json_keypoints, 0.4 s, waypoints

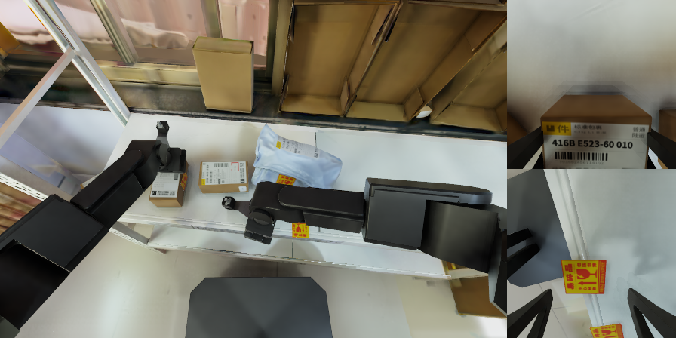R 396 -3 32, -2 1 -100, 95 -30 -2, 77. L 578 273 51, 35 1 -94, -1 -100 -1, 71. Base. Camera 218 24 651, 50 0 -87, -1 -100 0
{"right": {"points": [398.1, -3.8, 152.1, 350.0, 11.4, 33.0, 442.5, -17.2, 31.3]}, "left": {"points": [536.0, 272.4, 163.2, 577.5, 227.5, 50.4, 578.1, 318.4, 51.1]}, "base": [0.0, 0.0, 0.000]}

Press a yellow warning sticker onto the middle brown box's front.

{"right": {"points": [398.2, -3.9, 150.8, 350.4, 10.7, 31.5, 442.5, -17.8, 30.2]}, "left": {"points": [533.9, 269.9, 159.5, 574.4, 231.7, 46.8, 574.9, 306.3, 46.4]}, "base": [0.0, 0.0, -0.001]}
